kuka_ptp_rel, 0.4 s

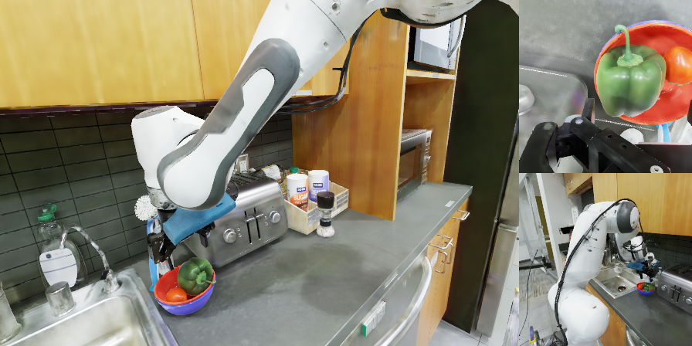R joints 14 22 10 -113 -25 141 38, 602 232 115, 21 -13 -97, -4 99 -14, 86. Camera 106 415 438, 74 -62 -26, -66 -75 -7

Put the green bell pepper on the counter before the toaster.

PTP_REL {A1 0.27, A2 0.01, A3 -0.24, A4 0.05, A5 0.14, A6 -0.01, A7 -0.05}
